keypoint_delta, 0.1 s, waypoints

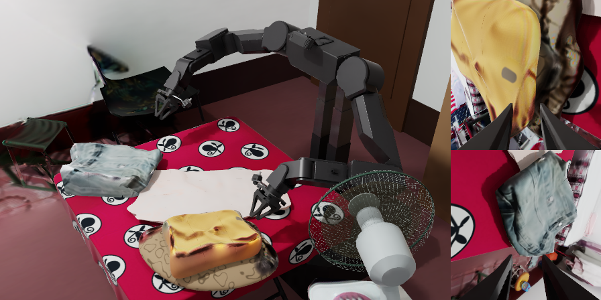R -262 1062 1799, -48 68 -56, -42 -74 -53, 34. L 99 1124 1272, -60 71 -36, 61 70 37, 31. Camera 1230, 0 56 83, 100 0 0

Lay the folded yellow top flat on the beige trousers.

R500501499502503503498497498 L521477508501500500496493499
